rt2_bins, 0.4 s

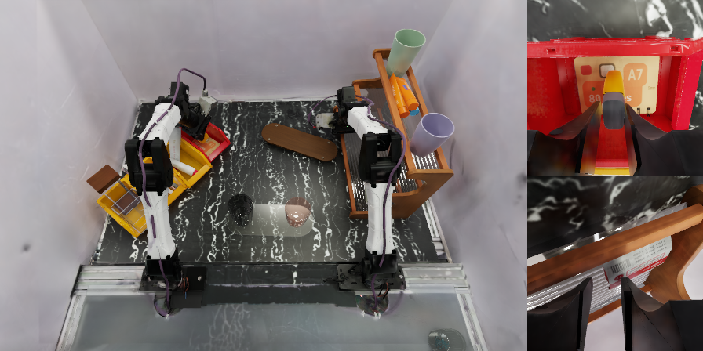R 585 -333 29, 46 -15 -87, 89 3 46, 29. L 518 263 66, 37 -30 -88, -63 -78 0, 20. Camera -176 2 947, 50 2 -86, 0 -100 -2

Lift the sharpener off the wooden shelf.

0 114 128 129 131 129 120 177 128 128 128 128 128 128 255
